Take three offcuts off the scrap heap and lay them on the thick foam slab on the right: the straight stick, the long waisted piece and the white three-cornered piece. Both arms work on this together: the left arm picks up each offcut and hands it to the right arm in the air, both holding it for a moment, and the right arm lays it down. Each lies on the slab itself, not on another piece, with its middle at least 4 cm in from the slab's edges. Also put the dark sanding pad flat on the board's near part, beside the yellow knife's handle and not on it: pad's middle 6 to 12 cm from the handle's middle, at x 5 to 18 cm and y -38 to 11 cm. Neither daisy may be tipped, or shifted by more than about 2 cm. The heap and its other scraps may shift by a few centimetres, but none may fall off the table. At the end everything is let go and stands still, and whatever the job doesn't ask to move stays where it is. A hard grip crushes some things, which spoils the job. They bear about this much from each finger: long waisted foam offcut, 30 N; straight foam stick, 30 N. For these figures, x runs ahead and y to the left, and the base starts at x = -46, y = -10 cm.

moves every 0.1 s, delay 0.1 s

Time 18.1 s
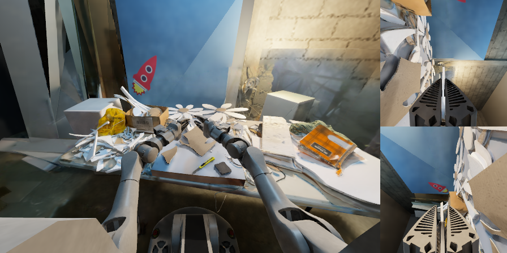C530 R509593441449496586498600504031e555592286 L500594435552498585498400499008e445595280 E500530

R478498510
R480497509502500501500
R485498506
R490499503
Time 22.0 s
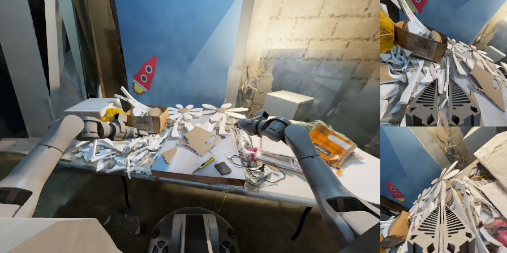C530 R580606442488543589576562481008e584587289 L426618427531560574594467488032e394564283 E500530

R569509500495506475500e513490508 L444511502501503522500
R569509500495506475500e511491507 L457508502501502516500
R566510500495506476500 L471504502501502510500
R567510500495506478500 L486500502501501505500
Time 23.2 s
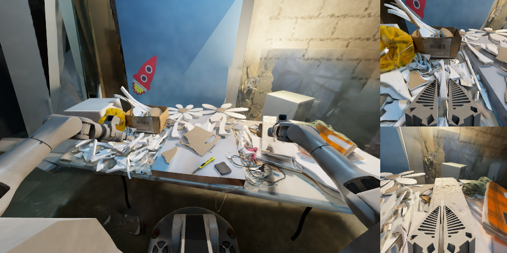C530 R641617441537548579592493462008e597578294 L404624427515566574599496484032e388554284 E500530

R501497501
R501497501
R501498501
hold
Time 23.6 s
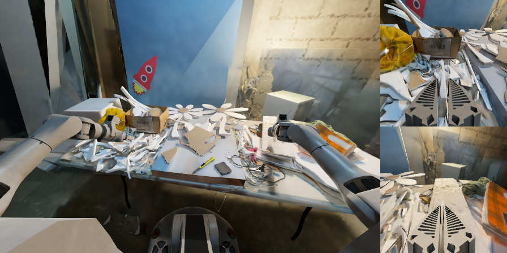C530 R641617441537548580592493462008e597578294 L404623427515566574599496484032e388554284 E500530

hold
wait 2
R503510503 L500512504500500502500
R506521507499501500500 L501523508500500504500
R505523507 L503525508500500503500
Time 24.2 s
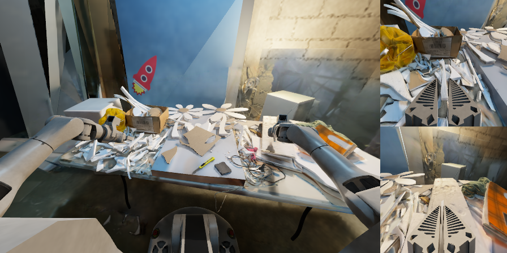C530 R643619442538548579592492461008e596578295 L404626428513566574599499483032e389555284 E500530

R502518507 L503520507501500502500
R500512505 L502514504
R499508503 L502510502
R498503502501500500519 L501506500499500499495
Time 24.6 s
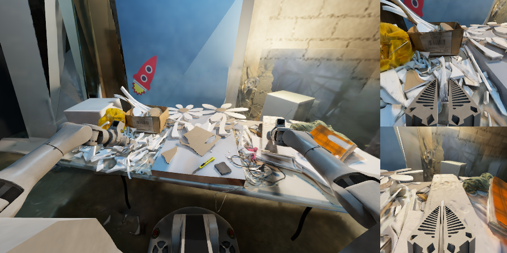C530 R644626444538548579592492461008e594578297 L404633431511566574599502483032e391557287 E500530

R498502501500500500519 L501503500499500499495
R498502500500500500512 L501501500500500500493
R499502499 L501502499500500500493
R499502499 L501502499500500500493
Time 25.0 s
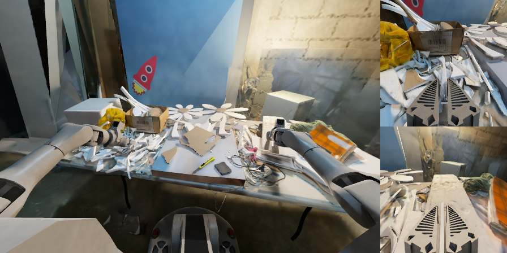C530 R644626445538547579591492460025e593578298 L404634431511566574599502484023e391557287 E500530

R499502499 L501502499500500500493
R499502499 L501501499500500500493
L501501499500500500493
L501501500500500500495
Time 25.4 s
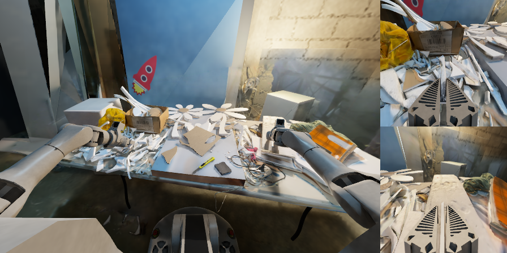C530 R644626445538547579592492460025e593578298 L404634431511566574599502484015e392558287 E500530

L500501500500500500495
L500500500500500500495
L500500500500500500507
hold
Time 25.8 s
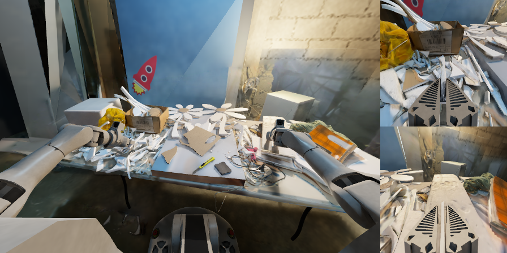C530 R644626445538548579592492461025e593578297 L405634431511566574599502484015e392558287 E500530

hold
hold
R498485497 L502487500500500498500
R496470493 L504474500499500497500
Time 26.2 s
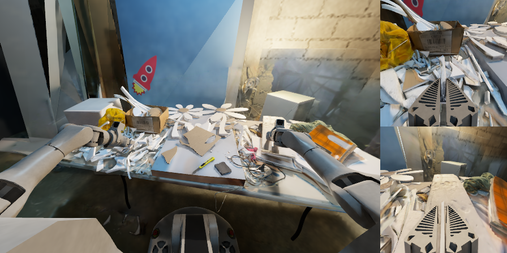C530 R644625445538547579592492460025e594578297 L405633431511566574599501484015e391557287 E500530

R492461487499500501500 L512460500499500493500
R487457483499499502500 L519450501500499489500
R472464483500497507513 L532456500500498483500
R460474483501496512513 L545467500499497478500
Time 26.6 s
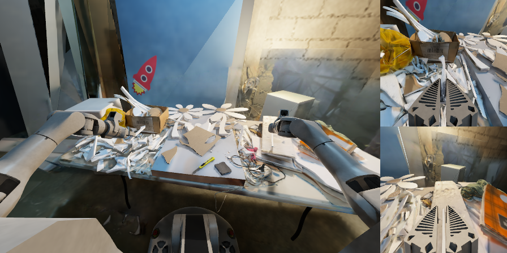C530 R639608440536548580592496461028e597578294 L410617431519564575598489485015e391556287 E500530

R446488485502495517508 L557480499498497474500
R436496488503494521500e481517492 L564487500499497471500
R432501488503493523500e475518494 L567492499499497470500
R428502488502493523500 L568494498498497470500
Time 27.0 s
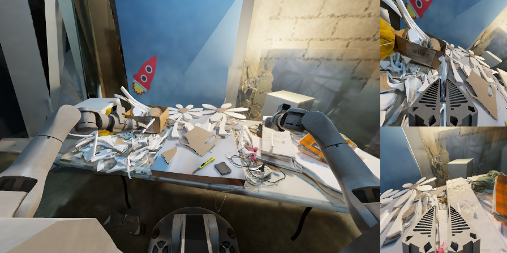C530 R619601435518550584592522467037e595582290 L432607432537553577588453490015e397565288 E500530

R429502488502493523500 L568493498498497470500e528532497
R431499489503493523500 L567492498498497469500e530531494
R433499489504494523500 L561491500499496470500
R432498489504494523500 L563490501499496470500
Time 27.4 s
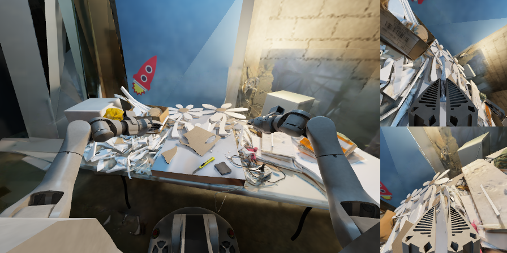C530 R592600431494548587582552477037e585588287 L459602432552535578561421495015e409578286 E500530

R432496489504494524500e465514489 L564488501499496469500
R433495490504494524500e464512489 L563486501499496469500
R429496489504493525500 L559486500500496471500
R431495489504493525500 L556488500499496472500
